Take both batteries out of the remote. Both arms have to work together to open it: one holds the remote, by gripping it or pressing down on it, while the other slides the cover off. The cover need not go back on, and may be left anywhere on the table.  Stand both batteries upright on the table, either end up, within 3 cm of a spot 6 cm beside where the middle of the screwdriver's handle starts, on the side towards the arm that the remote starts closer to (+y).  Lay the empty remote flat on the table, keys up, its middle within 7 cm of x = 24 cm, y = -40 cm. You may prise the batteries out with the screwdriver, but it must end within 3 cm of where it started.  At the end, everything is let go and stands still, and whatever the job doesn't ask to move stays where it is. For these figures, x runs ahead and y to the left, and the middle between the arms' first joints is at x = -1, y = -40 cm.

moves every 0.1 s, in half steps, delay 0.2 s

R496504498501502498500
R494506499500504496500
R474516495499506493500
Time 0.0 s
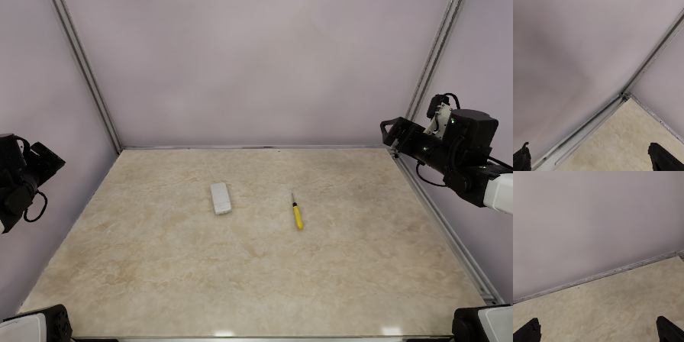C540 R588590396486518597590544505091 L365597371444532577567463564090

R456522491498506490500
R437534490497502488500
R432536490498502486500
R440534493498504486500
R438530492499504487500
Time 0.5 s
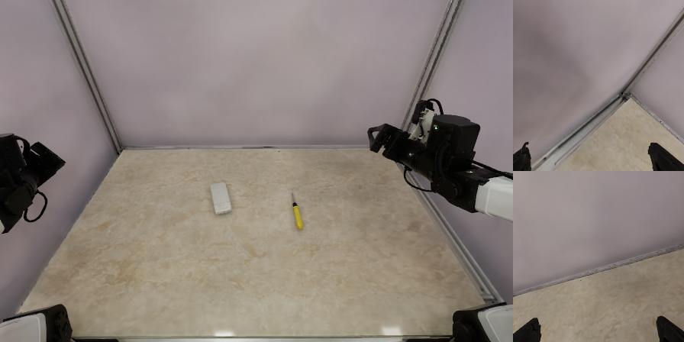C540 R578596393485523596591540505091 L365597371444532577567463564090

R438524492501504487500
R433524492501502487500
R451516496502502490500
R451518496501502492500
R449516497503502493500
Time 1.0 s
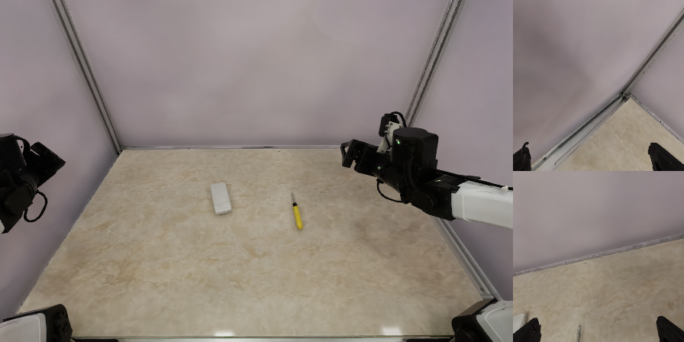C540 R562604391482529594594533508091 L365597371444532577567463564090

R430518495501500492500
R442512498503500493500
R443506501502502495500
R441494505506502496500
R424494504506500496500
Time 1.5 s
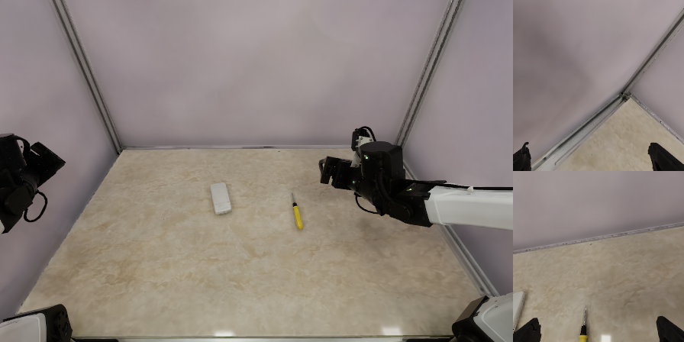C540 R551614388481536591596526509091 L365597371444532577567463564090

R437488505507500499500
R438492506505500498500
R438492507505502498500
R421498506503500497500
R435496504
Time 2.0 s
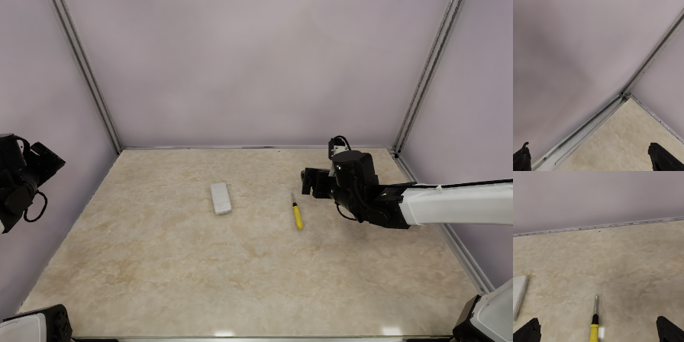C540 R539619387480539590597520513091 L365597371444532577567463564090

R437502503501500498500
R437506503500502496500
R422512503498500495500
R436510500
R439514499498500495500
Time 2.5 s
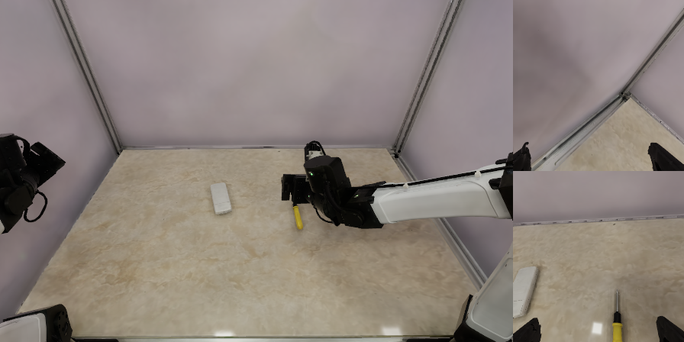C540 R524624386477542588597515518091 L365597371444532577567463564090

R440514502497502492500
R424516504497500492500
R438510501499500493500
R442516498497500492500
R440518502498502490500
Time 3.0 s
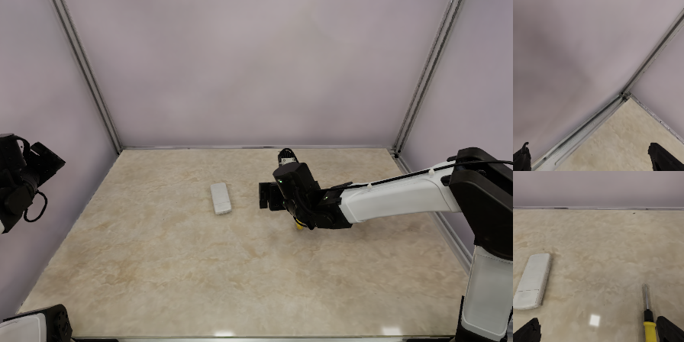C540 R510631385476547585597510522091 L365597371444532577567463564090

R423520505496500489500
R440514502497500492500
R442518498495500491500
R441518500496502489500
R425520506498500490500
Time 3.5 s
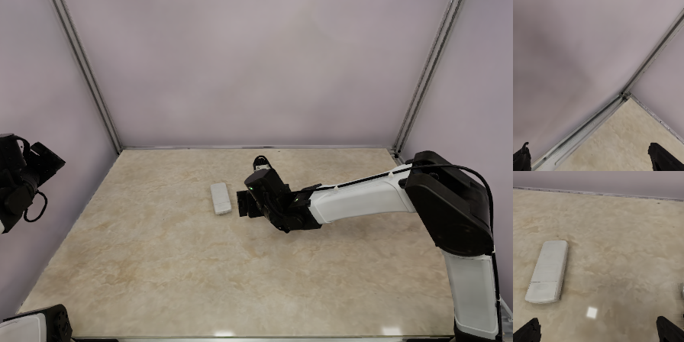C540 R499637385476552582597504526091 L365597371444532577567463564090

R420526502496498489500
R430526500496498489500
R440516502498500490500
R457506503499502493500
R466500502
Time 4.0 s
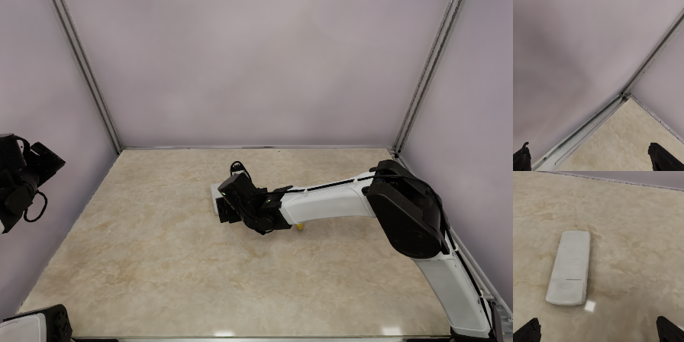C540 R484643386476556579596500529091 L365597371444532577567463564090

R471498502
R472496505
R475496502503504499500
R479494502
R485492500
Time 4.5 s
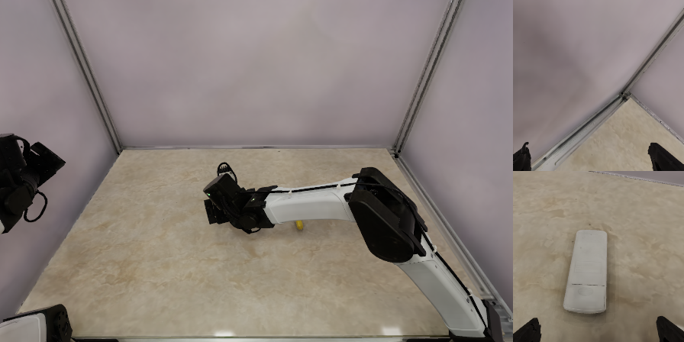C540 R477645387476557578595499530091 L365597371444532577567463564090

R483488503
R481486503505504502500
R481486505505504504500
R486486502505504502500
R490486502505504502500
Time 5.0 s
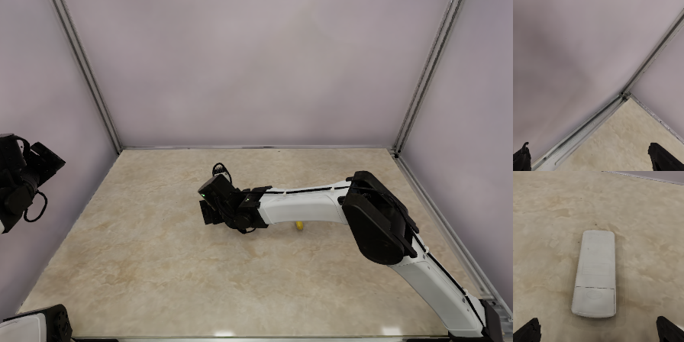C540 R474646387475558578595499531091 L365597371444532577567463564090

R493486501504504502500
R494484499504504502500
R494484499504504502500
R494486499504504502500
R496486500504504502500
R497494501
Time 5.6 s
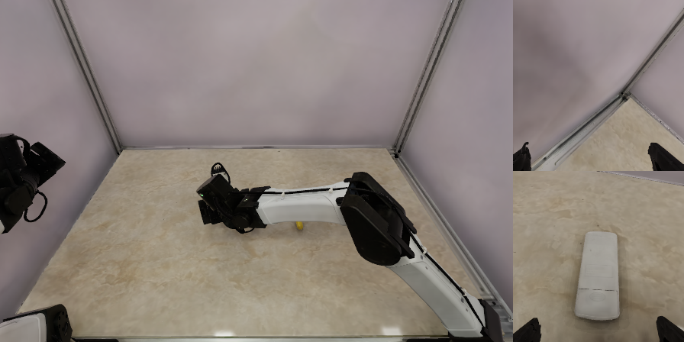C540 R473645387475557578595499531091 L365597371444532577567463564090

hold
R504502502
R504502502
hold
hold
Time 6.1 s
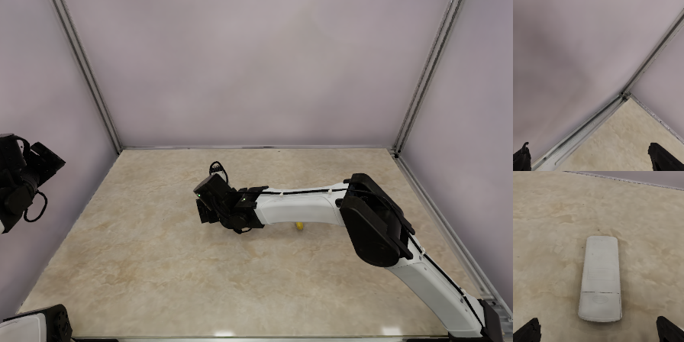C540 R473644387476556580596499529091 L365597371444532577567463564090

hold
R499504506
R500510511500504500500
R497524523500506500493
R494536534501508503493
R500532530500506500495
R499534526500506500494
R502526529501506503494
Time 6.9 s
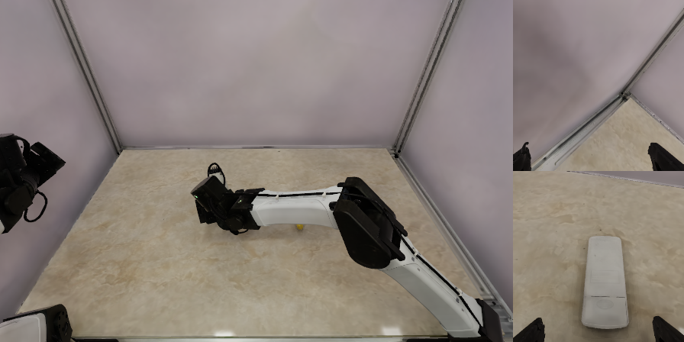C540 R471649389477556580596499528085 L365597371444532577567463564090

R501518533503506503500
R503518532503506503500
R505516528503506503500
R503512523
R502510521
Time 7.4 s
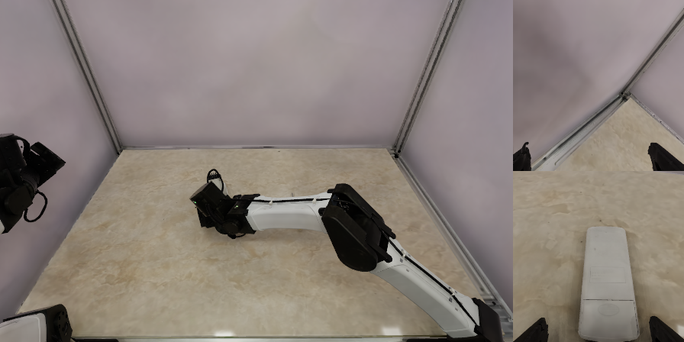C540 R470655391479556580596498526079 L365597371444532577567463564090

R502508521502504505500
R502504521502502505500
R502502521502502505500
R505500519
R503498519
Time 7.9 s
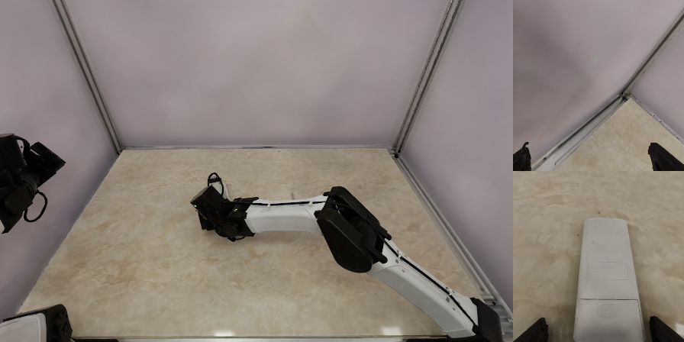C540 R470658392480557580597497526079 L365597371444532577567463564090

R502498516
R504500515
R504500515
R504502515
R503502512
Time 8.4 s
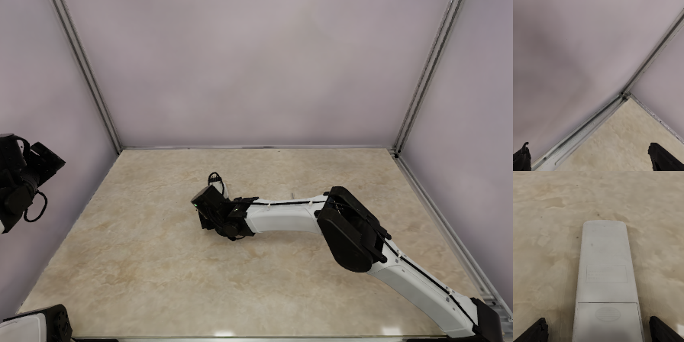C540 R470657392480556580597498526079 L365597371444532577567463564090

R503504508
R501506503
R499506497
R498506495
R498506495
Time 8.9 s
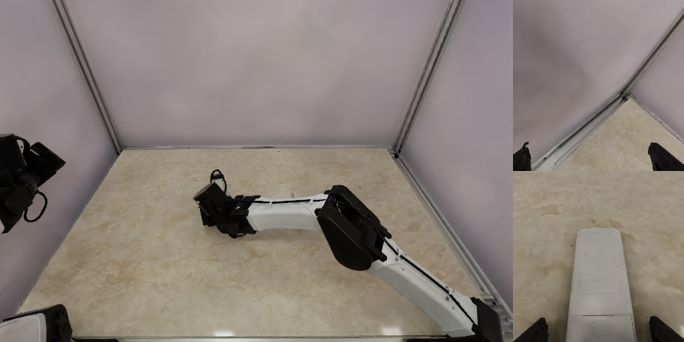C540 R471657395480555581597500524079 L365597371444532577567463564090

R498506495
R498506495
R498506495
R498504495
R500504496
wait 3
R502504501501500498490
R501504503501500498490
R503504503501500498486 L509508500493506501500
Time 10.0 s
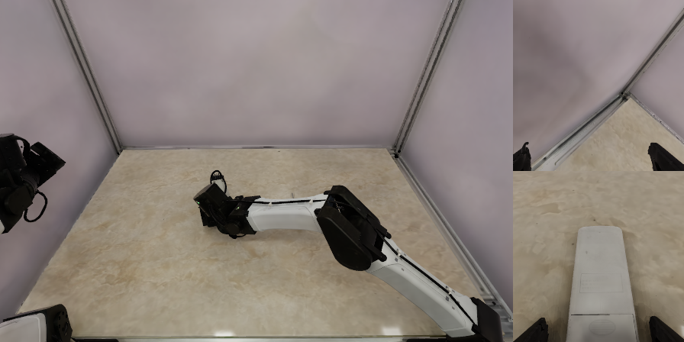C540 R471657395480555581597500525076 L365597371444532577567463564090

R503508503500500500491 L519514502487512505500
R501506503500502500460 L539524502476526509500
R499504502500500500460 L556526503468536512500
R498500504500500500460 L583530506461554518500
R499500502500500500460 L602530506456566520500
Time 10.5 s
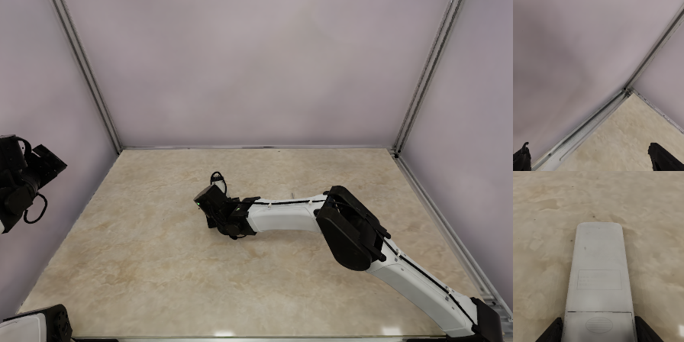C540 R471658394480556581597499525054 L367600370447537577571470563090

R499500502500500500460 L617522508456578524500
L628514508458584525500
R498488499501500503490 L634510509462590527500
R500478496502500505490 L635516507465592526500
R505462483504494506490 L634522504465594524500
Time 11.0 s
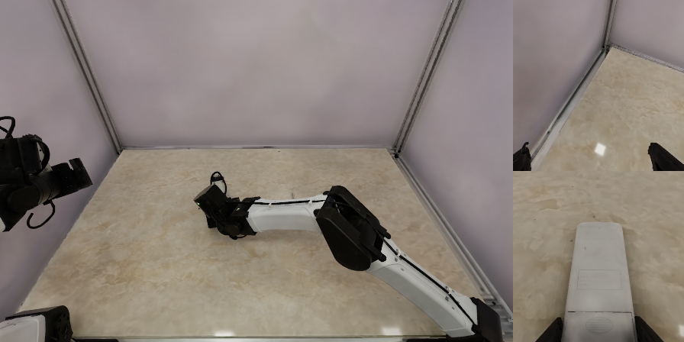C540 R471658394480556581597499525054 L386607372476553581594493533090

R512446468505488509490 L635524501468596523500
R524440450504476506490 L639520498473600521500
R530432441503470508490 L640518496478602521500
R529428434505460509490 L641520492482602516500
R527426429506454511490 L642518491484604512500
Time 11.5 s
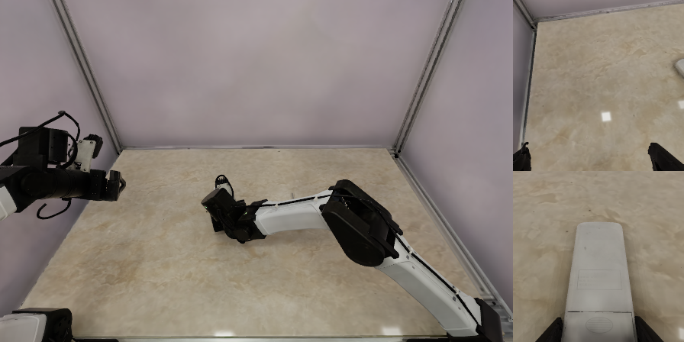C540 R477658389475556579595498531054 L409613373510570571597507479090

R530426423507448514490 L644520487487604510500
R531426420509444515490 L643518482489606506500
R535428415510442517490 L644518476491606500500
R534428412510440517490 L644518472493606495500
R538432414511440520490 L645520468494606489500
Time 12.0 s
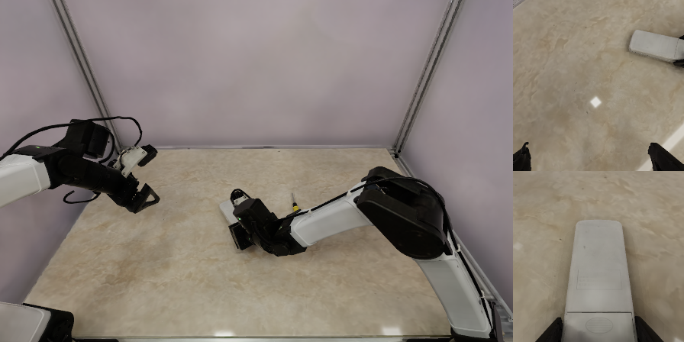C540 R489658372456560567582497557054 L433621373540579546568508427090

R540436419511440520490 L645522464494606484500
R544444425513448521490 L648522458494606478500
R544450430513456521490 L646522453494606473500
R539464441511468520490 L647522445495604467500
R533478451510478517490 L645522439492600464500
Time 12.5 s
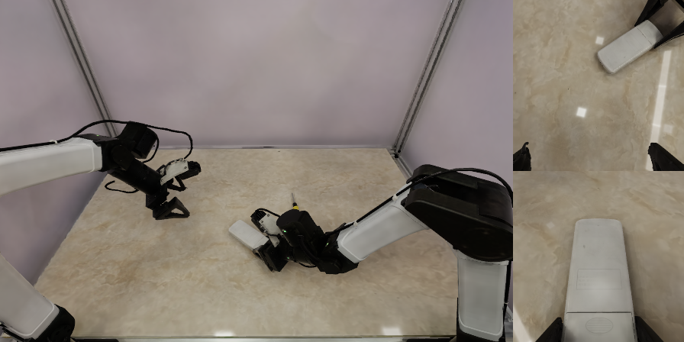C540 R504658355438561550562499579054 L457630370560580510516501401090

R519488467507486514490 L635522437490590463500
R512500477503490508490 L625520439488582462500
R507500484500494504490 L605514446487566466500
R504502486498494504490 L589508452488554468500
R503502488 L564498458487538475500
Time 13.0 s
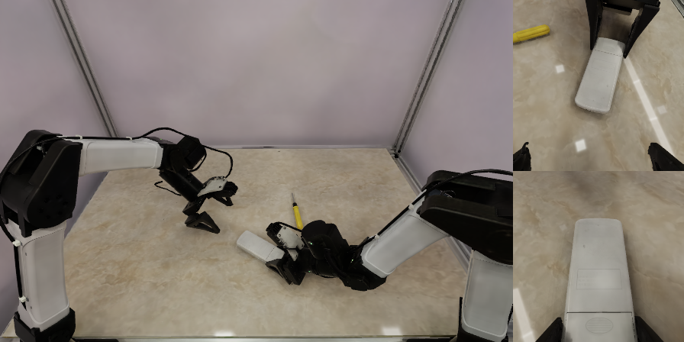C540 R509659349431556546555499584054 L482641365566570474464499407090

R502502490 L548490465487528479500
R501502492 L531480470488518484500
R502502490 L520476474488512488500
R501502492 L514476473489508491500
R502502490 L513478475489506491500
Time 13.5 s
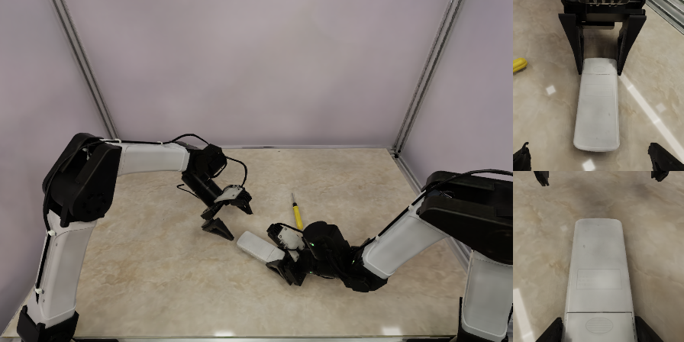C540 R509659349431555546555499584054 L489644363566565463450502413090

R503502493 L515478476489506491500
R502502495 L515478476489506491500
R502502496 L512480479488506493500
R502502496 L509486484492504494500
R502502496 L503494493495502498500
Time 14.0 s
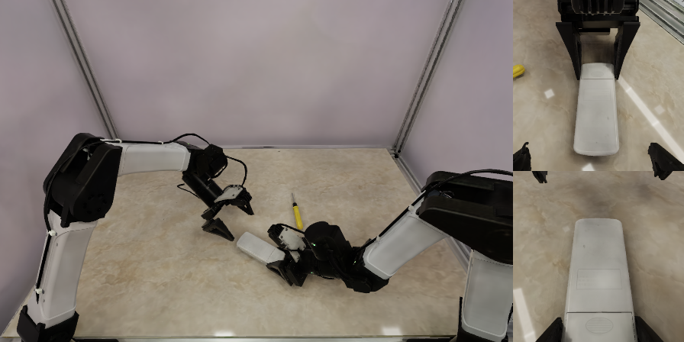C540 R509659348429555545553500585054 L490642361567563460448501414090

R502502496
R502502496
R502502496 L499504502
R502502496
R502502496
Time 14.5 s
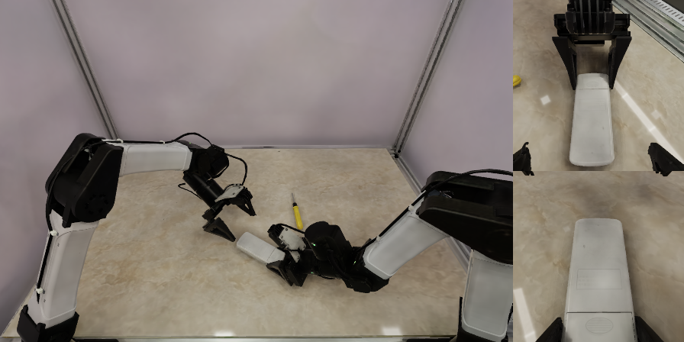C540 R509659348429555545553500585054 L491641360567561458448499415090

R502502496
R503502499
R503502499499502497519
R503502499499502497519
R503502499498502499518
R499494506
R499494506
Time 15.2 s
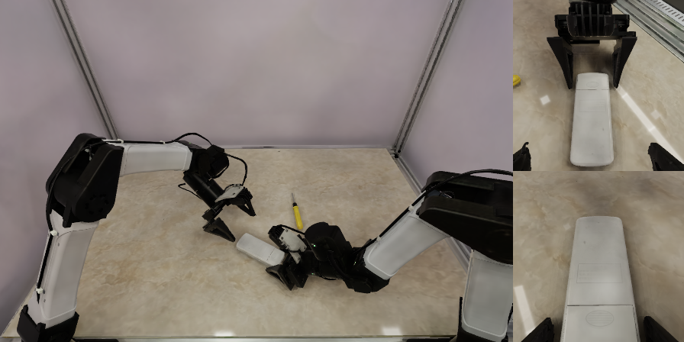C540 R510660348430556544553500585071 L491641360567561458448499415090

R499496506
R498496505
R499496506
R504496500499502497500
R511496496496502494500
R517486490489506495500
R523476488482512496500
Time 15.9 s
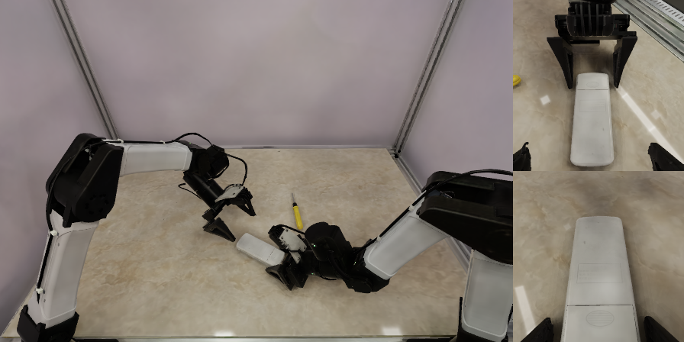C540 R510660348430557543553501585071 L491641360567561458448499415090

R522466490469524506492
R517458492459536513492
R511466496446548518482
R504472500439556519488
R496472505436562522480
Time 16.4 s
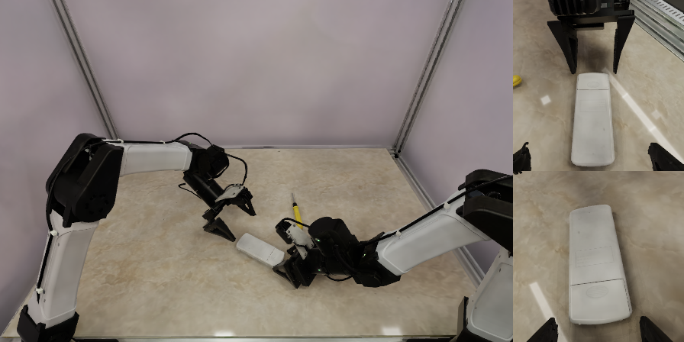C540 R516656344436565540565518574059 L491641360567561458448499415090

R492468508437566523487
R493466506439570523481 L503506503503500499500
R493466506439572523489 L507512505503500497500
R492466508442574522488 L509530504504502495494
R492468508442576522494 L509548500503502497494
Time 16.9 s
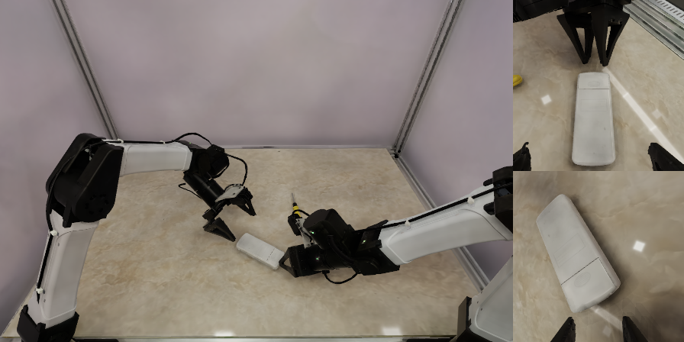C540 R518655343445576534583546531030 L491641361568561459448501415090

R490472509445578520495 L506568492500504500490
R489474510448578519500 L501584483495504502494
R484478512455570517500 L495582481491502505494
R480482515463560514500 L494572480491502505500
R480490515476542509500 L492550483494502504500
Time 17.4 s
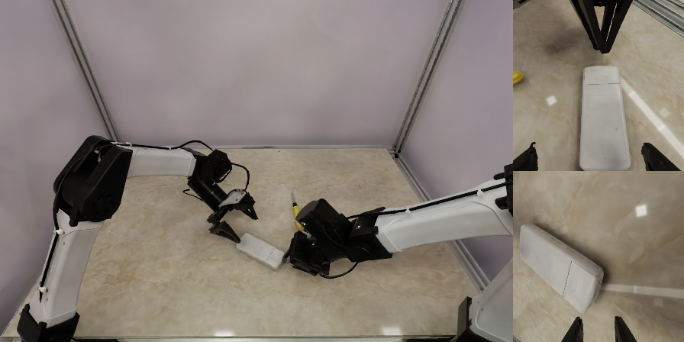C540 R518652342452583530579555474024 L493650362568561459447503415079

R479494517486528507500 L494536484494502504500
R483494514494516504500 L492526483495502502500
R483492514501508503500 L493522482494502504500
R480488515503504503500 L493520482494502504500
R479488517505500502500 L491520481494502504500
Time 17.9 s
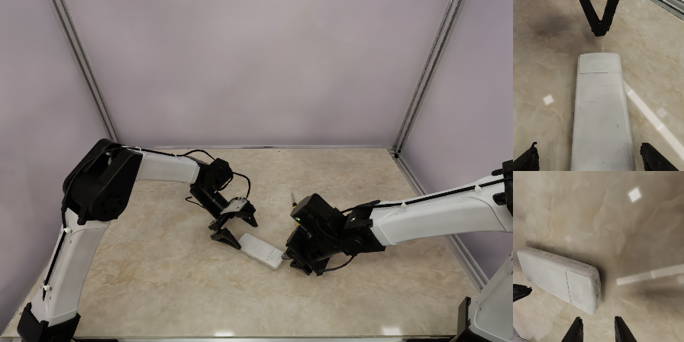C540 R518652342455585527571552453024 L493654362568561459447502415078

R477488516507500503500 L491520481494502504500
R480490515507500503500 L490520483494500504500
R490494509505498502500 L492518483495500502500
R491494505 L496512489
R492494503 L499504497
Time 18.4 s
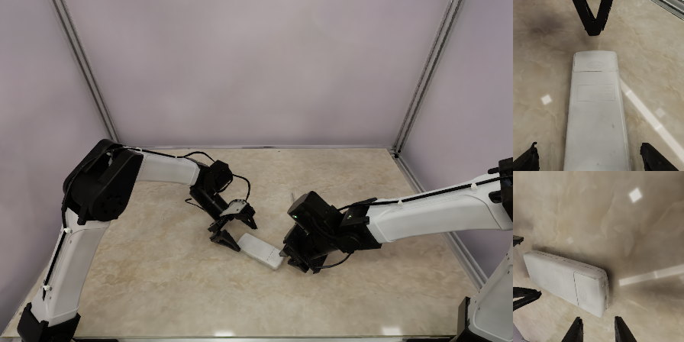C540 R516652344456585529570553452024 L492656360567561457447500415078

R492494503
R495496502
hold
hold
hold
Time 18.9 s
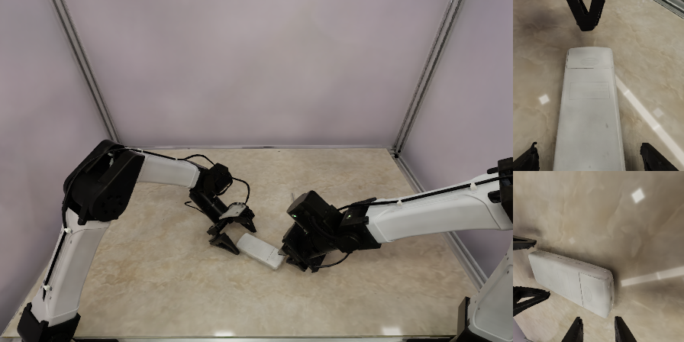C540 R515651345454584530569555453024 L492657359567561457446500416078

hold
L503500499500500500491
L504500500500500500491
L505500498500500500487
L504502495500500500492
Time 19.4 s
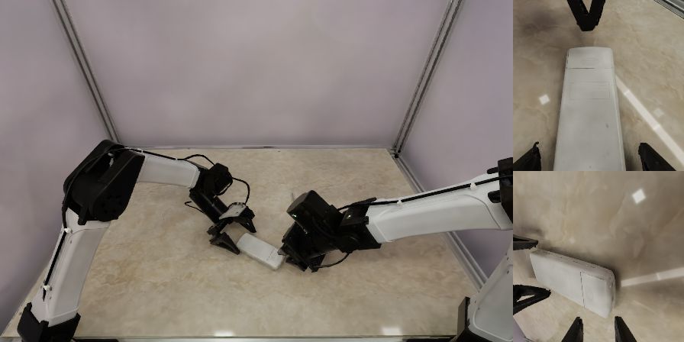C540 R515651345454584530570555454024 L492657359567561457446500416070

L504502495500500500460
L502502496497500501460
L501500498497500501460
L501500498497500501460
L501500498497500501460
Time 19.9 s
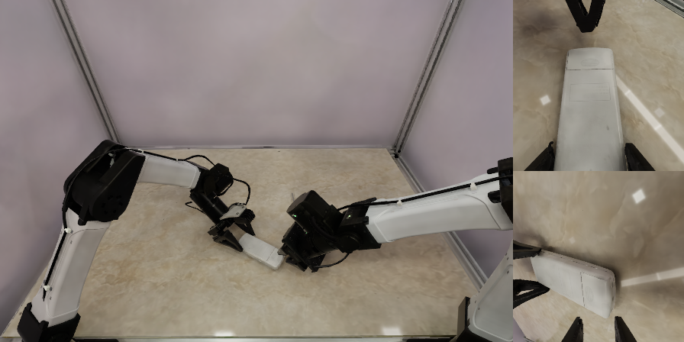C540 R515651345454584530570555454024 L492657359567561457446501416053

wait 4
L501502498
hold
L501504498
L501504498
L500504500
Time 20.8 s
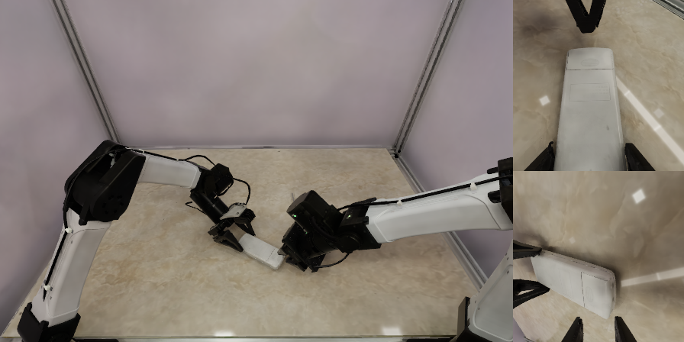C540 R515651345454584530570555454024 L493657359567560457446500416053

L500504500
hold
L498504499
L498504499
L498504499
L498504499
L498504499
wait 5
R497502501
R495502502502502501500
R494510504
R491514505503502503500
R493520506
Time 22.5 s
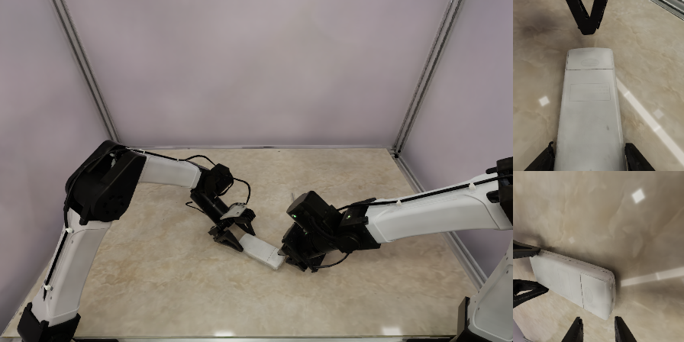C540 R515652344454584529570554454024 L493657359567560457446500416053

R496526505501504503500
R498528504
R502530501499504497500
R499526502
R497520503
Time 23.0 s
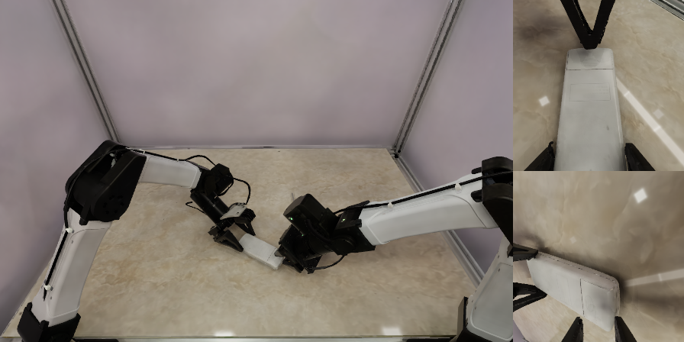C540 R513655345454583530570555454024 L493657359567560457446500416053

R496514505
R495510507503504503500
R495508507505504504500
R498514505
R503516503502504501500
